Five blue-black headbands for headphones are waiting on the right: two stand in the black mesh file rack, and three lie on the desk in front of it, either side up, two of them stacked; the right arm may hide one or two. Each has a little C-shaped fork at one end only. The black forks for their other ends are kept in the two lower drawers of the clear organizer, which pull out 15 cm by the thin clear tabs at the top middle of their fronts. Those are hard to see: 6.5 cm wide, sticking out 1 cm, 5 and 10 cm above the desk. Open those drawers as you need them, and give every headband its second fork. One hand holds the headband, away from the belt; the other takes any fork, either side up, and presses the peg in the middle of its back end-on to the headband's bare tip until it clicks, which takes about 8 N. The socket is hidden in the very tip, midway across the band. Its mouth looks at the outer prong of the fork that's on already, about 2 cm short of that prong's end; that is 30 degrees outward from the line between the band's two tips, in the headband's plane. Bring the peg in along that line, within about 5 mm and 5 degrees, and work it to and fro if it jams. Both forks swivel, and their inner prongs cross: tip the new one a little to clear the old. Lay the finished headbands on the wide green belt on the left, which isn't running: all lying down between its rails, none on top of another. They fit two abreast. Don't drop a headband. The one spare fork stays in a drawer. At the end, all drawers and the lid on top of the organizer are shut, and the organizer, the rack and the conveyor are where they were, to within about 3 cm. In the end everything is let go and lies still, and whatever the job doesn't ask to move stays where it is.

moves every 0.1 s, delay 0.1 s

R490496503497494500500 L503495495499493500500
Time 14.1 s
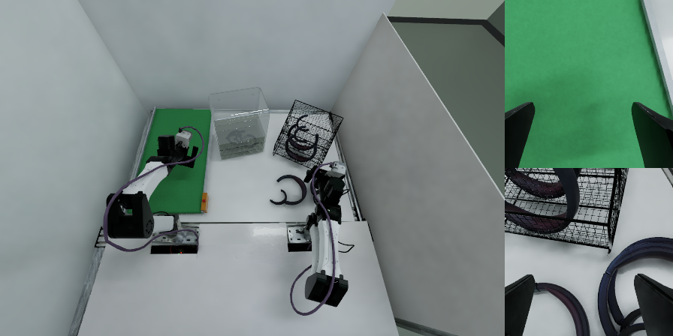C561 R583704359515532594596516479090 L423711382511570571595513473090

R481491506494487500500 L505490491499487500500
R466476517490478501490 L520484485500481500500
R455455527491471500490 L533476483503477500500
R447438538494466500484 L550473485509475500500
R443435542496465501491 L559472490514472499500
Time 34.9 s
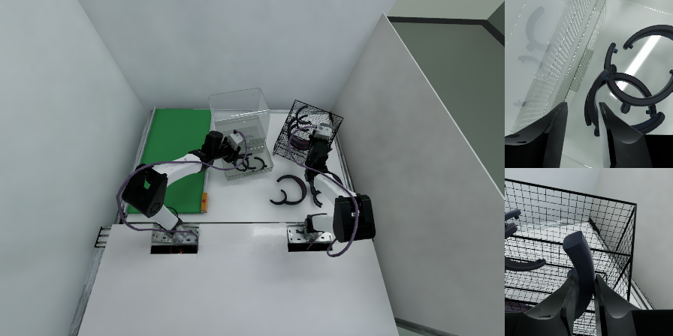C561 R582677396533498594594490467014 L487709387565552555559511420027

R442536485496474532490 L508526505502499498500
R442535485494476528490 L507514505502499498500
R444532485494478524490 L507506505
R461527488494485516490 L506500503
R478523491495491510490 L505498502
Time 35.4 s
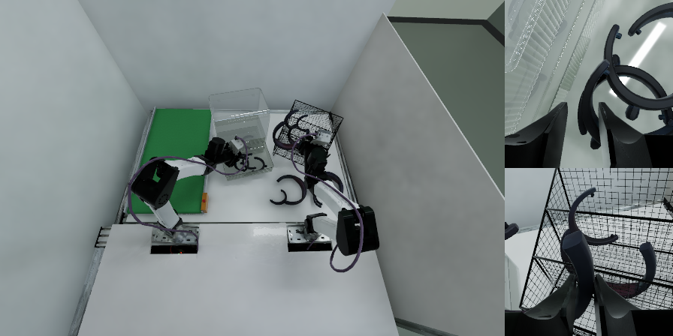C561 R565682393508504600598517491014 L488717388565552555559511420027

R490519494495496505490 L503500501
R494518494496498503490 L503501500
R496518494496498502490 L503501500
R497517494496499501490 L503501499
R497514495497499500490 L502501499
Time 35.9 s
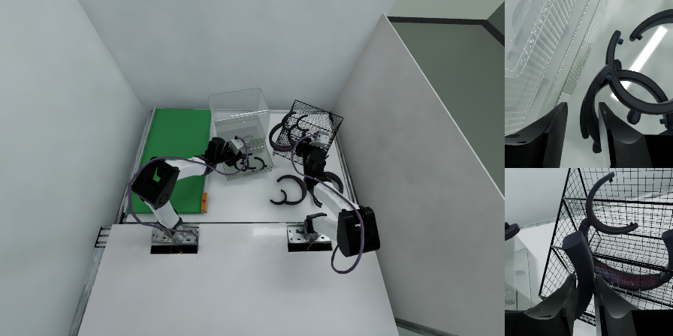C561 R562685391503507600597524495014 L488717389566550556559511420027

R498507498 L502500499
R499503499
hold
hold
hold
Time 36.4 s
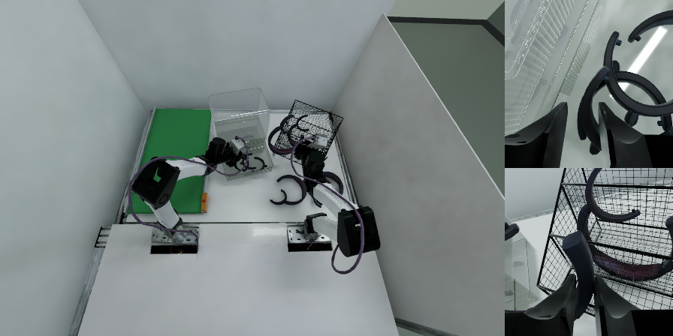C561 R561687391502509600597523496014 L489717388565551556560511421027

R500498501
R500498501
R500498501
R500498501
R500498501
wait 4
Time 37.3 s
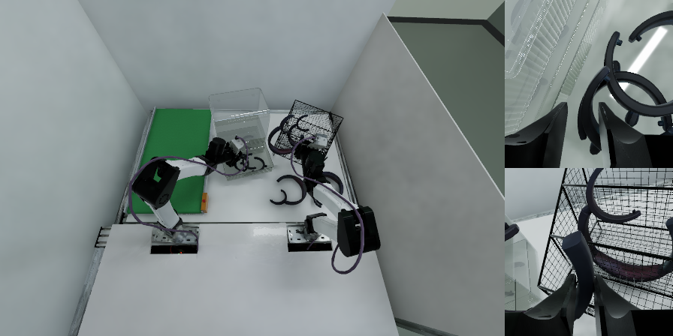C561 R561687391502508600597524496014 L489717388565551557560511421027

hold
hold
R495505493497494506490 L500500500500500501473
R490509486495487511490 L500500500500500501473
R483508473495480517490 L500500500500500501484
R479506463495476521490 L499500501500500501489
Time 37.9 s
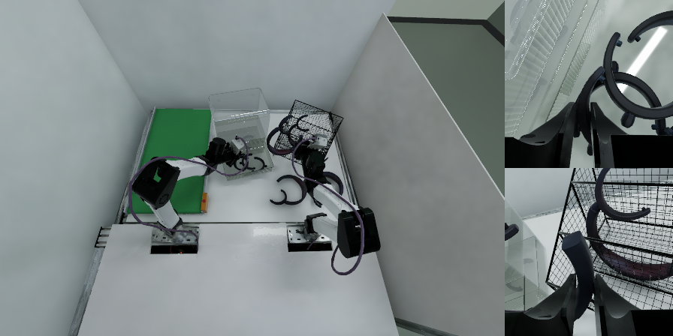C561 R559687388493509599595530504014 L489717388565551557560511421012

R465500456497471522490 L498493498498500501489
R452495453498467521490 L496485495496500502489
R443494450498464519490 L499466495495500500490
R442495449498463517490 L503449495496499497490
R441495447497463515490 L512430495498498486490
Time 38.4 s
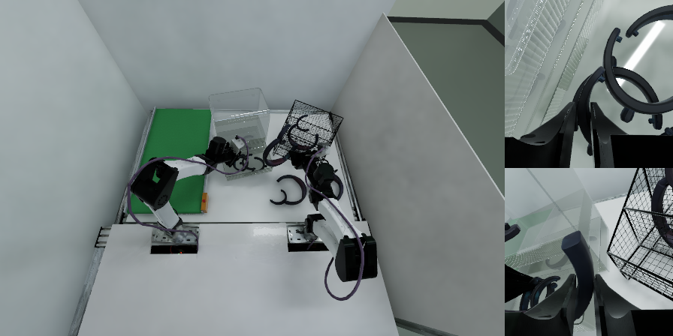C561 R545682373458498591579549537014 L488714387564554554560509421012

R440494445497462514490 L519421492499497477490
R442488444497462514490 L522421484496497468490
R446484444497463514490 L525421480494497462490
R450480445496464513490 L524417482493498458490
R452478444494464513490 L521416483493499456490
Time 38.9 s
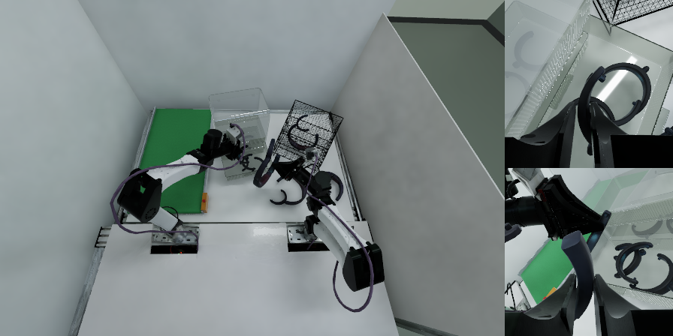C561 R523676353422489562545560566014 L495689384574534558565486425012

R455474447491465513490 L515417486492500456490
R457471451488466513490 L511417489492501456490
R455465467482470512490 L506419495491500457490
R453456480478474512490 L502422499491500457490
R452458507477481511490 L496426500491499459490
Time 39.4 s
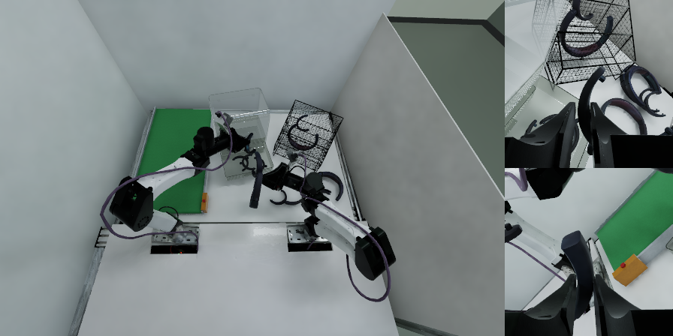C561 R504670335405485526506576565014 L500666381582503557551449430012

R453467527475486508490 L492428499493499461490
R470484542481493505490 L489441490494500469490
R486496546488496503490 L486452483495499477490
R502498536496500502490 L484463480499499486490
R509495532500502502490 L485468480503499492490
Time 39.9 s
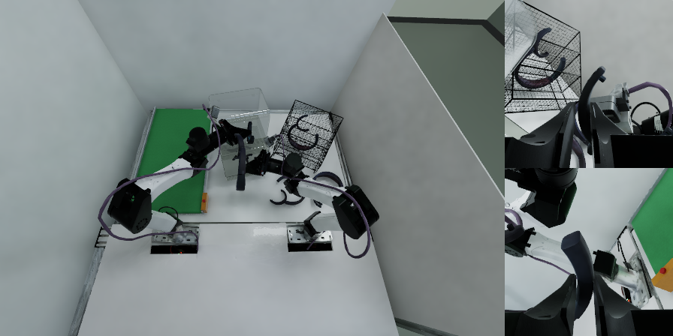C561 R492670348403489519498590543014 L499650378579483558531429437012

R507492519502502502490 L489478487504499495490
R504489510 L493489493502499498490
R502489506 L495496498
R502489507 L495496499
R502490507 L495496500
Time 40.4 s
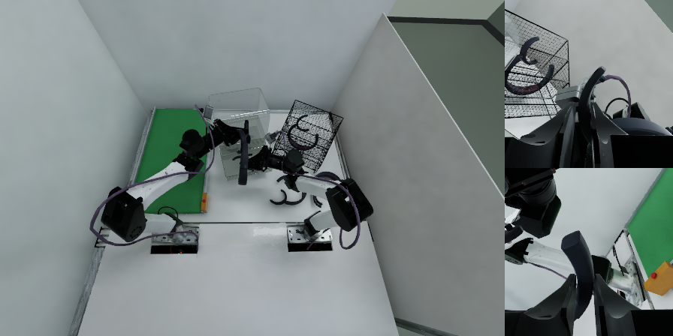C561 R493670351403488520498590543014 L497645375579479558529430435012

R502490508 L496496499
R502492507 L496496499
R502494506 L497496498
R501498503 L498497499
R501500502
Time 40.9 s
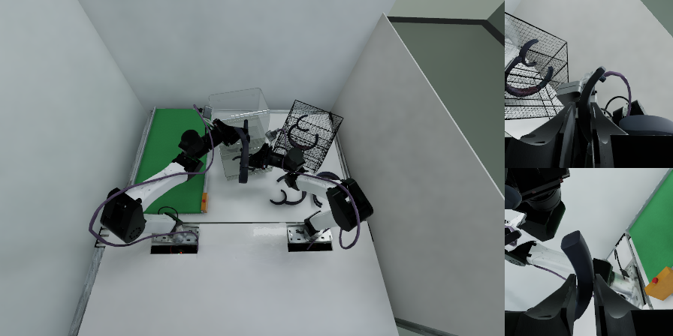C561 R493668353403486520496589545014 L496644374578477558529430434012

R501501502 L500502500
L500503500
L500502500
hold
hold
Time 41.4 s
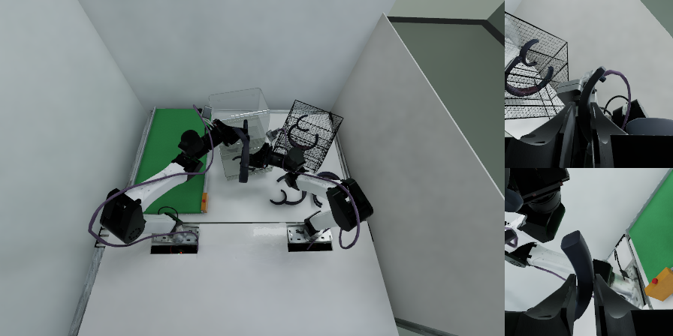C561 R493668353403486520497589545014 L496644374578478559529430435012

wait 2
R501501501 L500503501
R501500502 L499507501501499501490
R502500503499501499490 L499509501500499502490
R502500503 L499509501
R501499502 L499504501
L499503501
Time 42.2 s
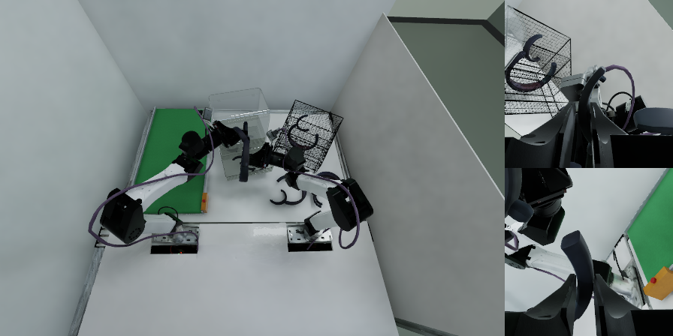C561 R494668354403487521498590544014 L496648374578481559530429437012

hold
L499498501
L500498501
L500498501
L499498501
L500498501
hold
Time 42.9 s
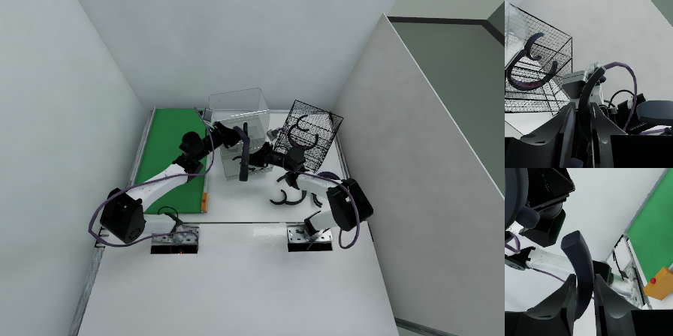C561 R494668354403488522498590543014 L496648374578480559531429436012

hold
hold
hold
hold
hold
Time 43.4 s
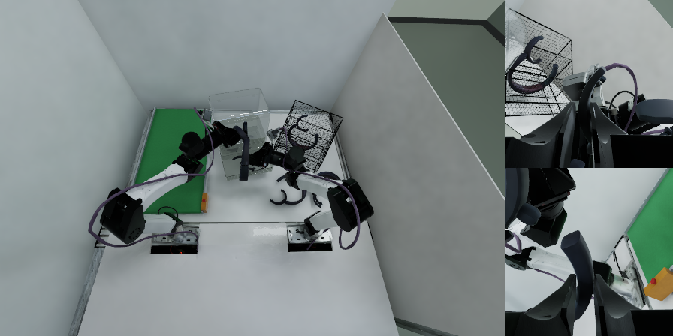C561 R494668354403487521498590544014 L496647374578479559531431435012

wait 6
R500501500 L499505500499500501490
R501500501 L498510501497500502490
R501500501500501500490 L498511501497500502490
L498512501497500502490
L499511500497500502490
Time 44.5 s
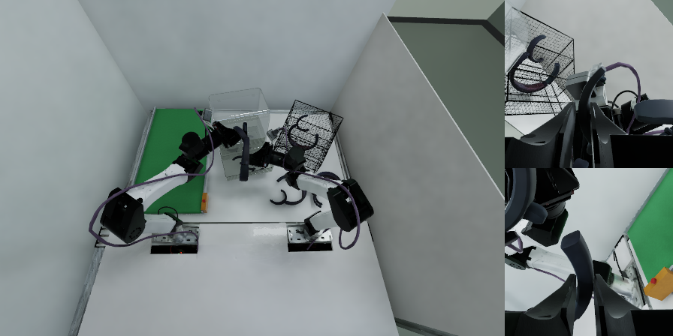C561 R494668354403487521498590544014 L495649375578480560532430436012

L500509499
L500507499
L500506499
L500506499
L500506499
L500506499
L500506499
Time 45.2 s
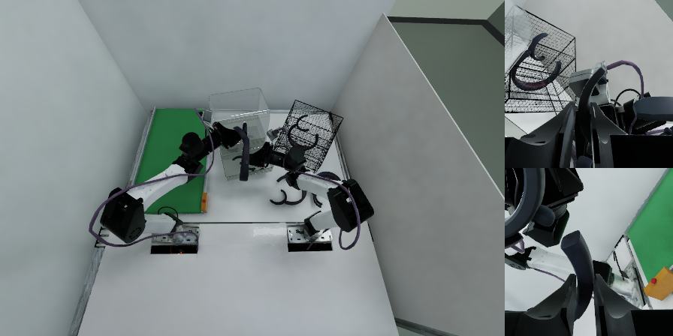C561 R494668354403487522498590543014 L495650375578481560532430436012

L500505499
L500504499
L500503499
L500502500
L500502500
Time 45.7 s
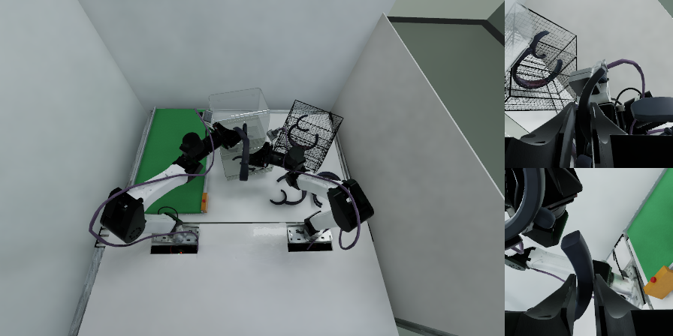C561 R494668354403488522499590543014 L495650375578482560532429437012

hold
hold
L500497500
L499496500
L499496500
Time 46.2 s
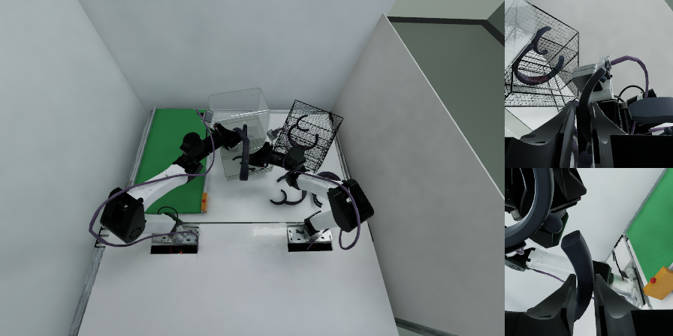C561 R494668354403488522499590543014 L495652375578484560533429438011

R500500499 L499498500
R500500500500500500490 L499500500500500500490
R500498500 L499505500499500501490
R500497500501500501490 L500509499
R501491500503501502490 L500518499496500503490
R501486501505501504490 L501527499494501505490
R502476501509502506490 L502540498490502509490
R503466502513503509490 L503553498487502512490
R505456501517504511490 L503566496483503515490
R507446501521505514490 L503578494480504518490
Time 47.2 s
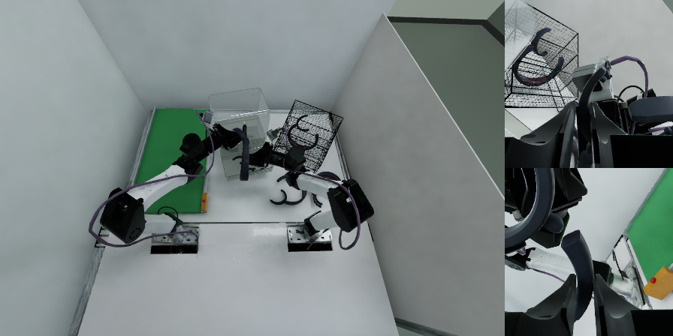C561 R494668354403488522498590543014 L495652375578483560533429438011

R508437501524506516490 L503589492477505521490
R510427500528507519490 L503602490474506524490
R513415499532509522490 L502616485470507527490
R516403497537510525490 L501631481465509531490
R517400496538510526490 L501633480464509531490
R518397495539511527490 L500635478464509532490
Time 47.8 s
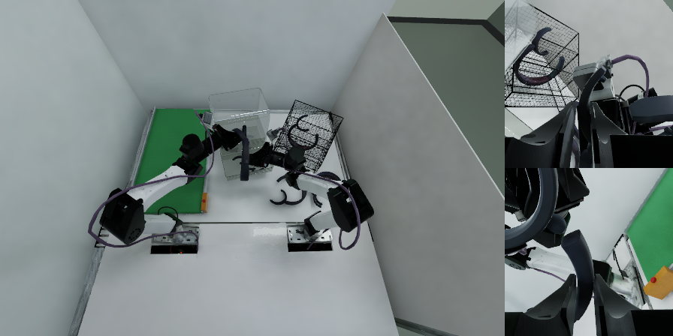C561 R494667354403487521498590544014 L495653374578484560533429438012

R518398495538510527490 L499629477465509531490
R518398495538510527490 L499630477464509531490
R518399495538510526490 L500631477464509531490
R518399495538510526490 L500631477464509531490
R518399495538510526490 L500631477464509531490
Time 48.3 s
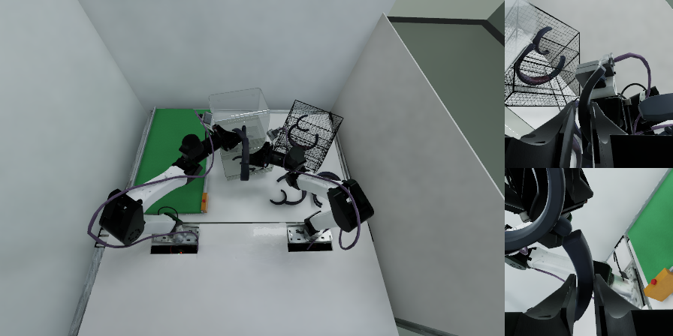C561 R494667354403487521497589545014 L495652374578483560534430437012

R518399495538510526490 L500631477464509531490
R517400495538510526490 L500631477464509531490
R517401496537510526490 L500632478463509531490
R517401496537510526490 L500632478463509531490
R517401496537510526490 L500633478463509531490
R514415498532509522490 L501615482468508527490
R511430500526508518490 L502598487473506522490
R507445502521506514490 L503582492477505519490
R504460504515505510490 L505567498481504515490
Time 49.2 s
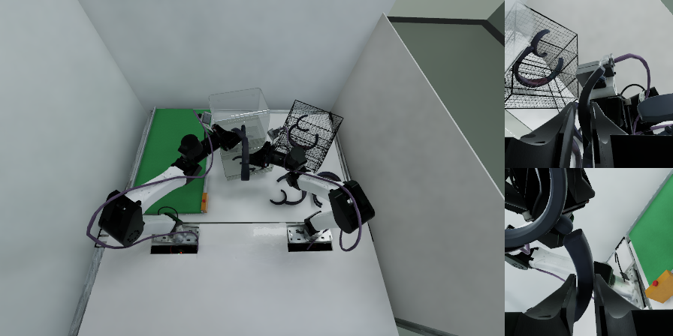C561 R495665353403485521496588547015 L494650373578481560533431436012

R502472505511504507490 L505558500484503513490
R501483505507503505490 L504548501487502510490
R499493504503501502490 L504536502489502507490
R498503504499500500490 L504528505491501505490
R498510503496499498490 L504519505494501503490
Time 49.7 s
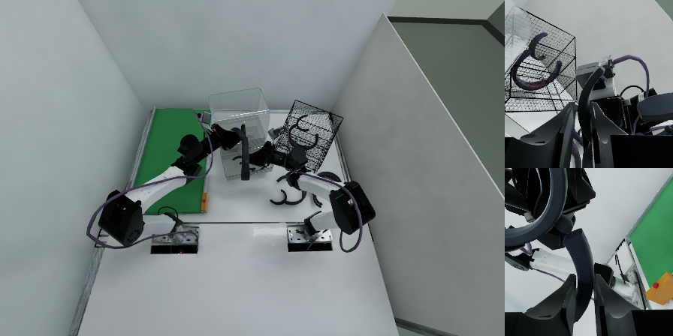C561 R495665354404485522497588547015 L494650373578480560532431435012

R497517503493499496490 L503510505496500501490
R497516503493499496490 L503511505496500501490
R497516503493499496490 L503511505496500501490
R497516502493499496490 L503511504496501501490
R497516502493499496490 L503512505495500501490
R497517502493498496490 L503513505495500502490
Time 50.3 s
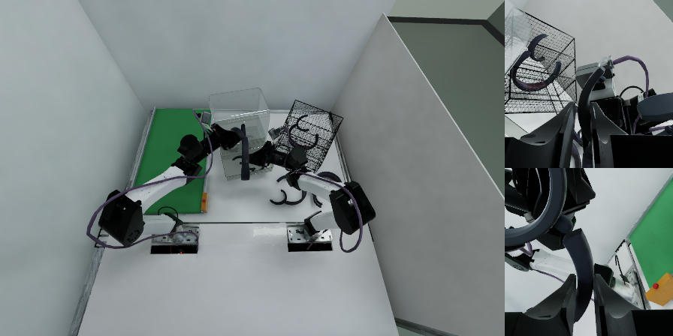C561 R495664354404484522497588547015 L494649373577479560532431435012

R497518502493498496490 L504513505495500502490
R497517501493498496490 L503513504495501502490
R496516501494498497490 L503511503496501502490
R496513499495498497490 L503508501497501502490
R497510498496497498490 L502505499
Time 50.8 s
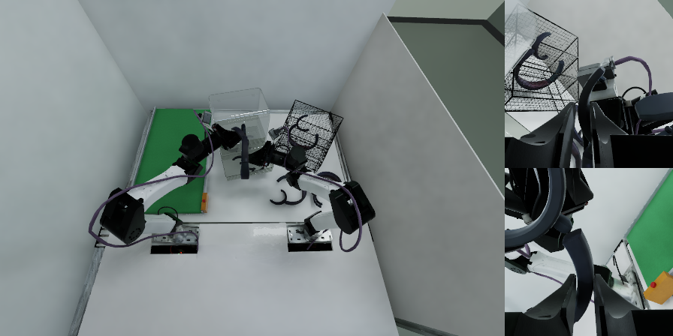C561 R495667355404487524499590544014 L494652375577482561533429438012

R498507496498497498490 L502500497
R498504496499497499490 L501498497
R498503496 L502496497
R498502496 L501495497
R499501496 L501494497
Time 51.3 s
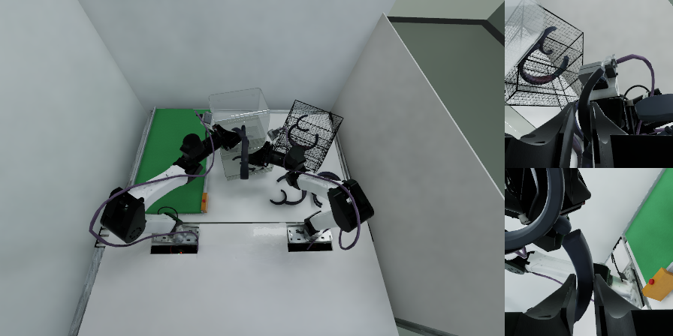C561 R495668355404489524500591542014 L494654376577485562535428439012

R499501496 L501494497
R500500497 L501494497
R500500497 L501494498
R500500498 L500494498
L500494499
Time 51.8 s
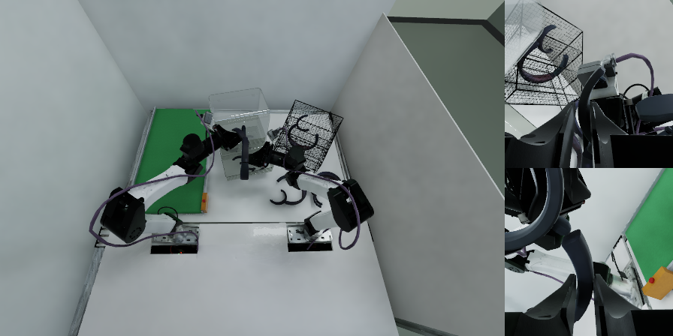C561 R495668355403489523499591542014 L495654375578485561534428439012

L500494499
L500494499
L500494499
L500494499
L500494499
L500497500
L500500500500500500490
L500500501500500500518
L500500501500500500518
L500500501500500500516
L499499503
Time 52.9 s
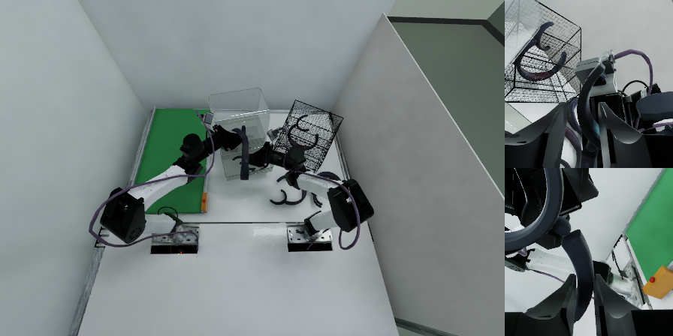C561 R494668355403489522499591542014 L495654374579486559533429438028

L498498504
L497498504
L497498504
R498498498496497502490 L489494499500497500514
R497495496493494503490 L481491495500497501514
R494493496488490505490 L468485487510497499510
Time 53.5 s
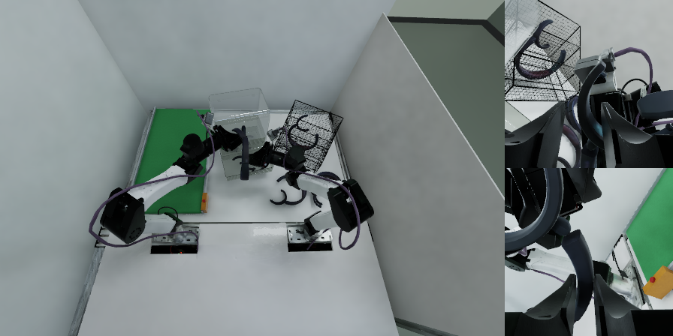C561 R494667354403488521497591542014 L495654373579486559533428439041

R492493497484488506490 L458482482520497498500
R491495498480487506490 L458495472524496499500
R491496497479486506490 L466505462526496500500
R492495496480487506490 L481508451524496502500
R492495496482488505490 L490505446524495503500
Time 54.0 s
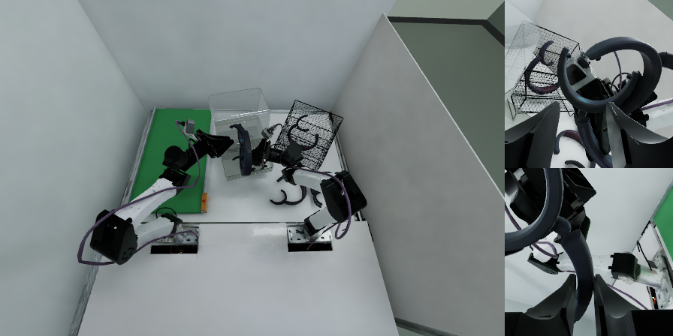C561 R492665355402483511486596523014 L480650363575470559536445425042

R491497496483489505490 L501490439527497501500
R491497497484489504490 L509481435529499499500
R492500499486492503490 L516483443530503497500
R494503501489495501490 L521489453530506497500
R496503500492497501490 L520503478525505499500
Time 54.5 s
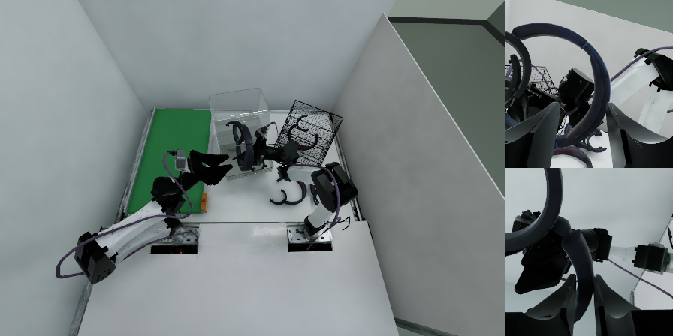C561 R489663354402480503480598507014 L485638333577445533525479406042

R497504500495498500490 L517512493521504500500
R497505500495499500490 L512516503513502501500
R497505500496499499490 L508516505508502501500
R497506501496499499490 L502512503504501501500
R496506501496499499490 L498508501
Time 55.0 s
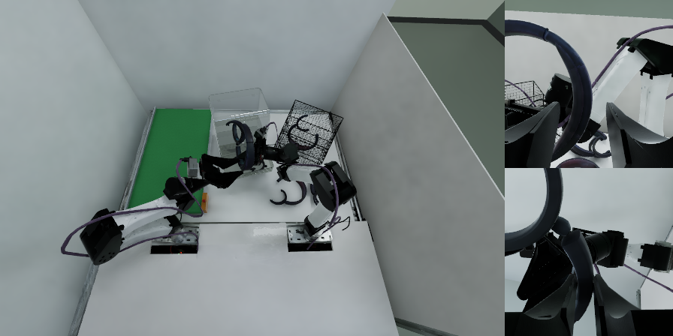C561 R489663354402478503479598505014 L492642334579443521522493403042

R497506501496499499490 L497508500
R498504501497500499490 L498510502
L499512503
L499513504498499502500
L500513503497499502500
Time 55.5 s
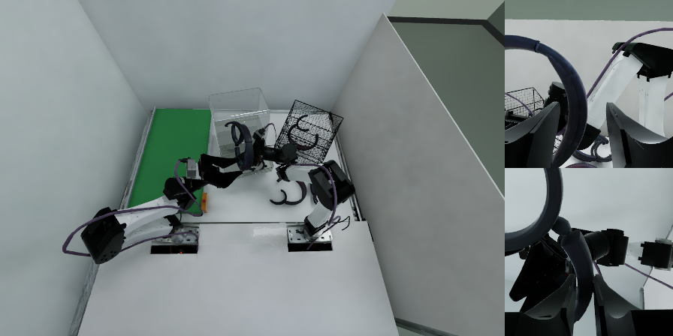C561 R489664354402479502479598502014 L491641333579442520521496402042

L501510503498499502500
L501505502
L501502502
L500502502
L500502501
